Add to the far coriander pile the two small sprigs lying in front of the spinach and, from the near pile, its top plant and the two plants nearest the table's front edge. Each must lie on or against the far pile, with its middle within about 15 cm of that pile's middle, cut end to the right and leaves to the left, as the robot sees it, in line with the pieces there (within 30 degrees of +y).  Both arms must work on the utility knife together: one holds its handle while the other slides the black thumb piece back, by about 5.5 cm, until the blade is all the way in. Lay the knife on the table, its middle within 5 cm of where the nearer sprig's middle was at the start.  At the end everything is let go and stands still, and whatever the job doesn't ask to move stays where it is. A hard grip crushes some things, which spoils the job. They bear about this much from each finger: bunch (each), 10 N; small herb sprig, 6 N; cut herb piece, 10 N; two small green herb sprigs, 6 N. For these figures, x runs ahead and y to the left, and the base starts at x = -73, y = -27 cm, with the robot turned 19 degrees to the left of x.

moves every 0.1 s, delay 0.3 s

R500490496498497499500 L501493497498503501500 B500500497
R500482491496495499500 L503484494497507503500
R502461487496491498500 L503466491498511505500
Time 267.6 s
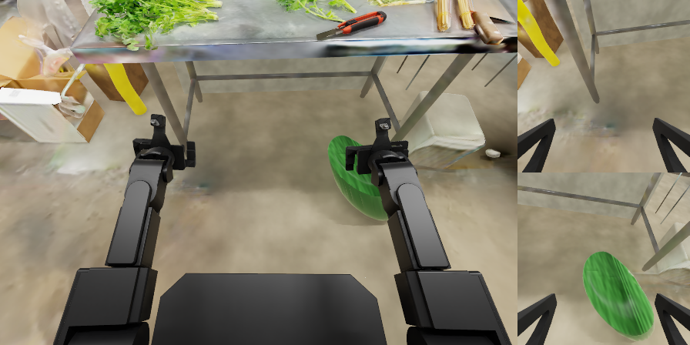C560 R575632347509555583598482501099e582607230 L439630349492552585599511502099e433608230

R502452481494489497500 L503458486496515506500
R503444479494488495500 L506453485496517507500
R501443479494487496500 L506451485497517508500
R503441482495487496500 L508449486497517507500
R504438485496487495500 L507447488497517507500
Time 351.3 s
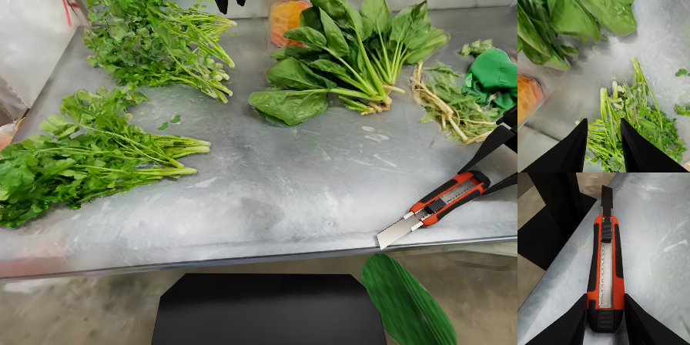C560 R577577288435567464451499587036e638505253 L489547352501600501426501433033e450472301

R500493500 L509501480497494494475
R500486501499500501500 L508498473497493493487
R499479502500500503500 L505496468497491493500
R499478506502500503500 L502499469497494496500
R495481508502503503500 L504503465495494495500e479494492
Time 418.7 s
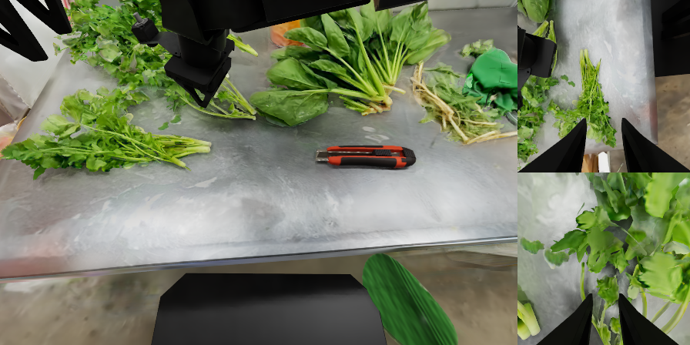C560 R475577332486598512538494592026e552500311 L457529296516599499489501401035e385472257

R501508499
R500506499
R501505499500500500491
R501505499500500500491
R501505498499500499495
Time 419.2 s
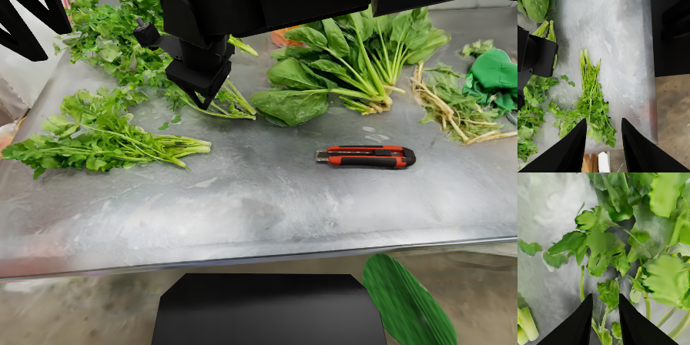C560 R475578332486598511538495592026e552501311 L457529296516599499489501401035e385472257

R501505498
R501505499
R501504499
R500502500
hold
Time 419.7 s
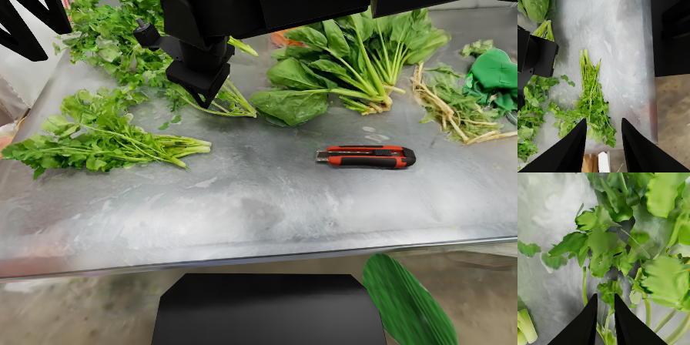C560 R475578332486598512538495592016e552501311 L457529296516599499489501401035e385472257

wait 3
R500501500500500500511
R500500500500500500511
R501500500498499499507
R502498500497498497500
R501499502497499497500
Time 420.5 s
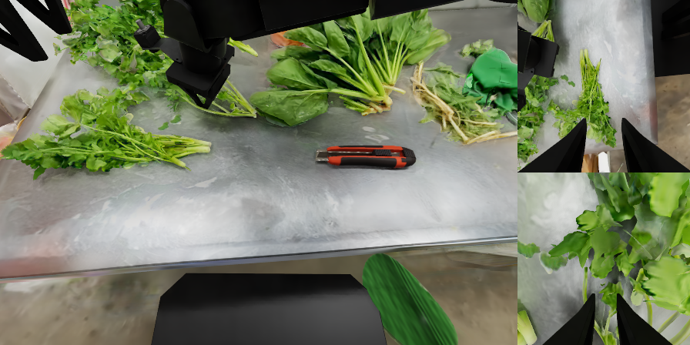C560 R475579332486598511538495592023e552501311 L457529296516599499489501401035e385472257

R500500501497499496500
R500501501
R499501501
R501501500
R501502499
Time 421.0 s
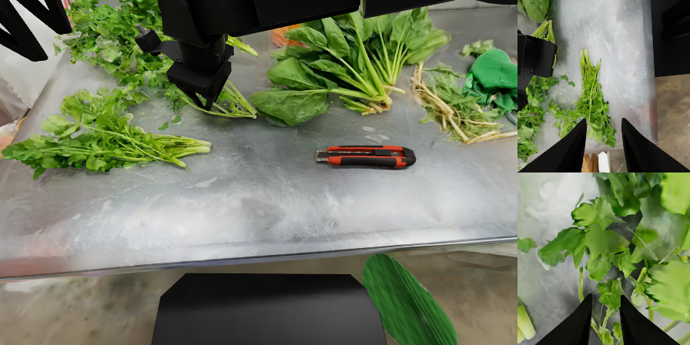C560 R475580332491599507536497593027e550502311 L457529296516599499489501401035e385472257

R501502499
hold
R500501499500499500490
R500501499500499500490
R501501500500500500494e503505501
Re503505501
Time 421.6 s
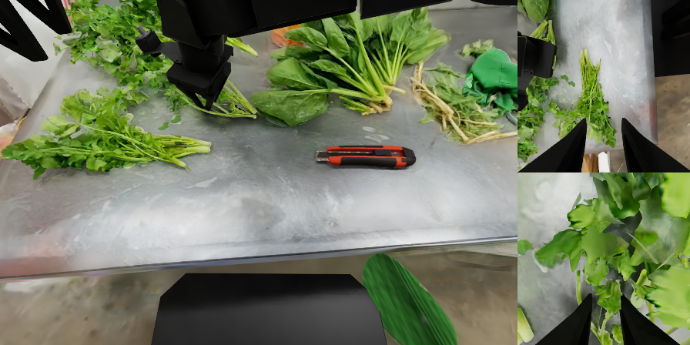C560 R475580332492599506536497593025e549502311 L457529296516599499489501401035e385472257

hold
hold
hold
hold
R500502498
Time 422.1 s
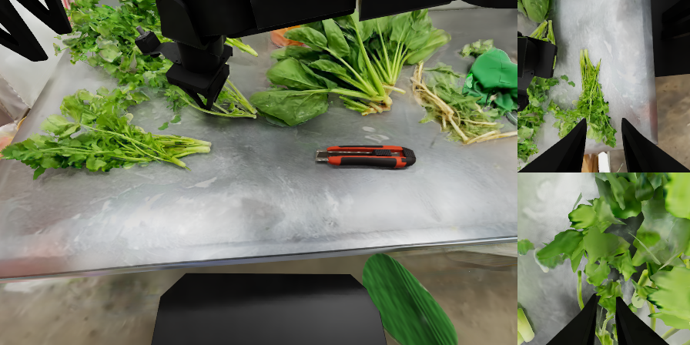C560 R475580332492599506536497593017e550502311 L457529296516599499489501401035e385472258

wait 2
R500498499
R500495499
R500493497
R500492495
R499489492
R499487490
R499482490
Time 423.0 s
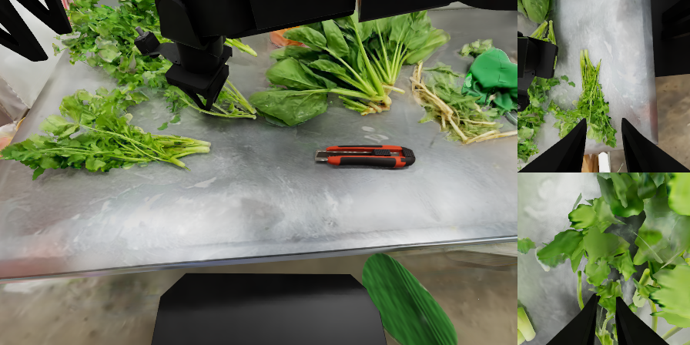C560 R475580332492599506536497593017e550503311 L457529296516599499489501401035e385472257

R499476493
R499467499
R500462503
R500460507
R500459509502501502500
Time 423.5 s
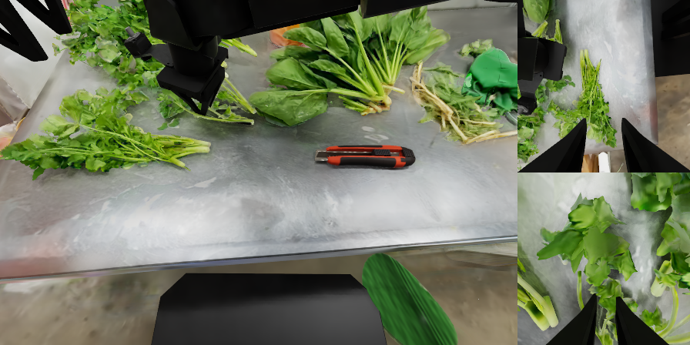C560 R474576326492600505535498594017e550500311 L457529296516599499489501401035e385472257

R498457514502505503500
R497455520501508504500
R496454524502509504500e499470489
R496455524502509504500e496469488
R498468519504505501500
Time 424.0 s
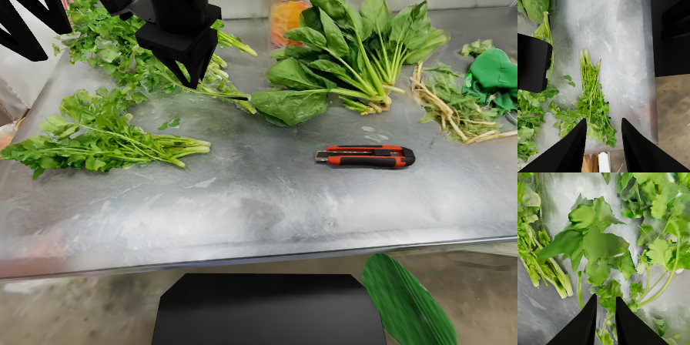C560 R473562327491600504537500593017e551492308 L457529296516599499489501401035e385472257

R499484510502502501500
R499494502
R499495501
R499495501
R499495501
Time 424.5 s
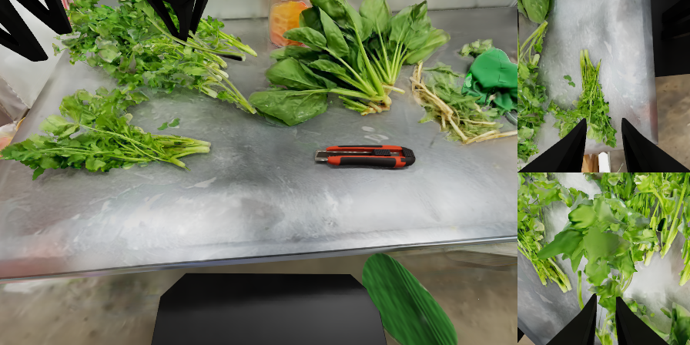C560 R472549334487599506544500590017e552485306 L457529296516599499489501401035e385472257

R499495501
R499496501
R499497501
R499498500
hold
hold
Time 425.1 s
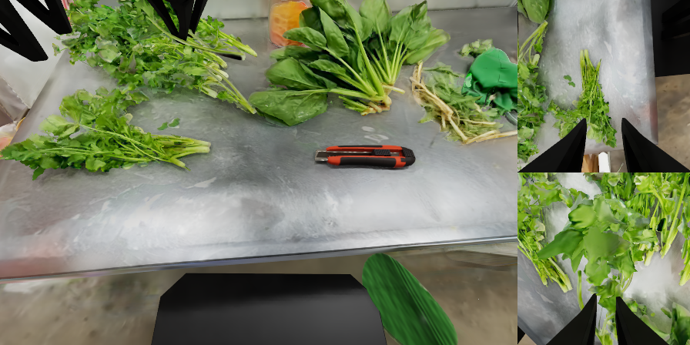C560 R472549334487599506545501589017e552484306 L457529296516599499489501401035e385472257

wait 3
R496501511502501502500
R492501523503501505500
R490503534504502508500
R490507540505504509500
R493510532503504507500
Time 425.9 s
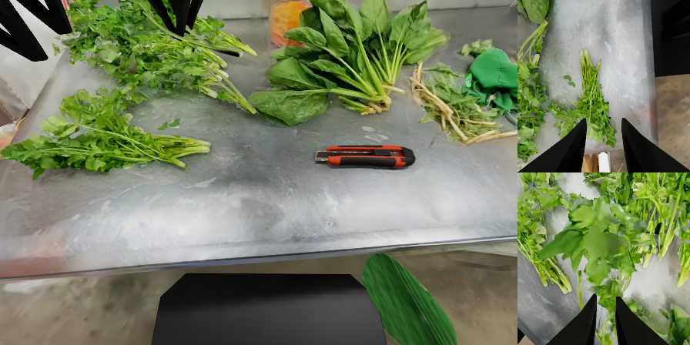C560 R471547336485599507544500590017e551484306 L457529296516599499489501401035e385472257

R491511530503503507500
R490510530504502508500
R494512524502502506500
R498516518501502504500
R497517515501501503500
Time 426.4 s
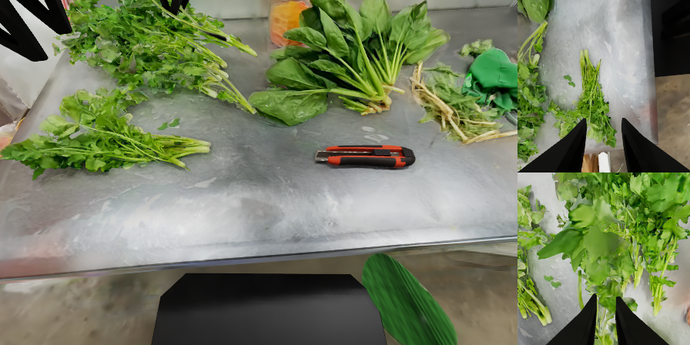C560 R466548351471594516547499588017e548489307 L457529296516599499489501401035e385472257

R497519512
R498515508
R500514507501501500500
R501514506502501501500
R502517505e503516504
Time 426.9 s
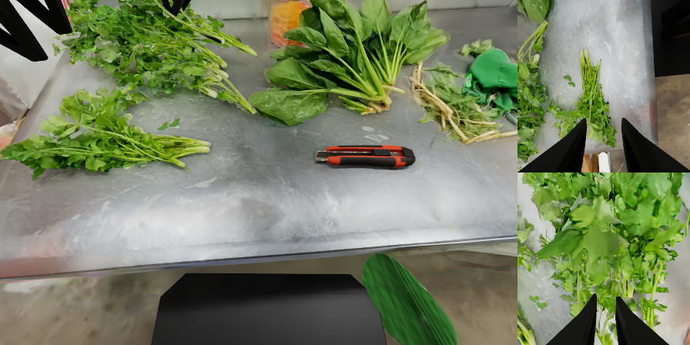C560 R463552359466592518548500588017e546495309 L457529296516599499489501401035e385472257

R503518504e502517504
R500516503499501502500
R500513505
R501512503
R501511503
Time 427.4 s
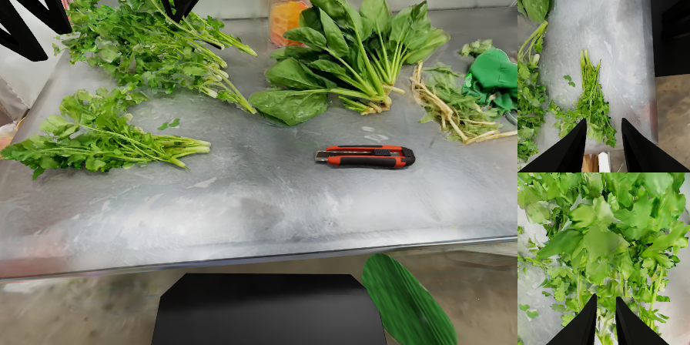C560 R463556361465591520548499588017e545498310 L457529296516599499489501401035e385472257

R501509501
R501508501
R501508500
R501507500
R501506500
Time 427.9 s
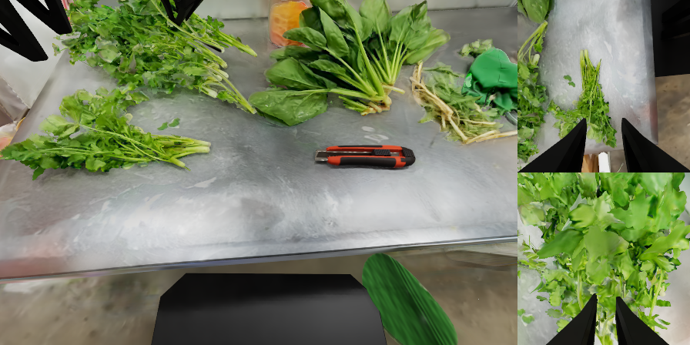C560 R463557362464591521549499587017e545500310 L457529296516599499489501401035e385472257

R501503500
hold
hold
hold
R500504500
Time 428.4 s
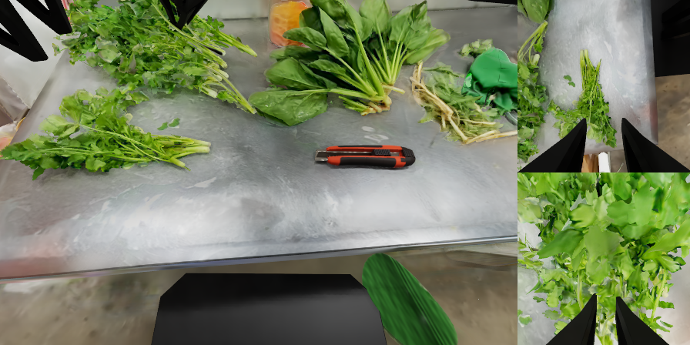C560 R463559362464591521549499587017e545501310 L457529296516599499489501401035e385472257

R500507500
R501508500
R501508500
R501508501
R501506500
R501506500
R501507500
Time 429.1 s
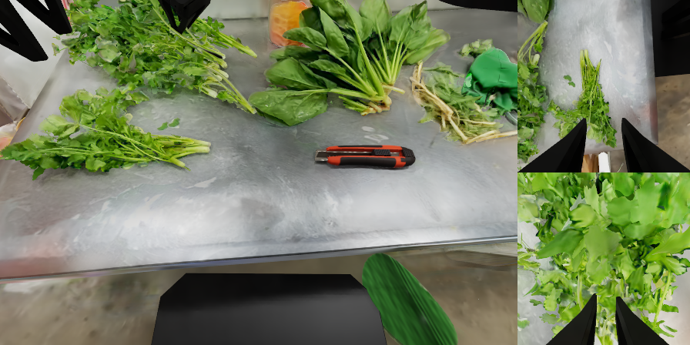C560 R463561362463591521549500587017e545502311 L457529296516599499489501401035e385472257

R501509500
R502510500
R502509500e502509502
R501508500e502509502
R500507498
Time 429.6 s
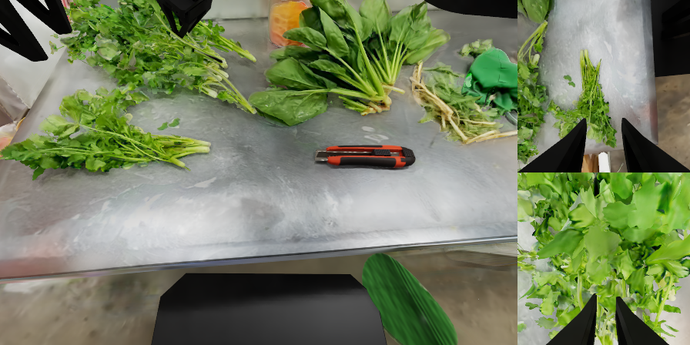C560 R462563362463591521549500587017e545504311 L457529296516599499489501401035e385472257

R501505500
R501502501
R502502501
R501502501
R501501501
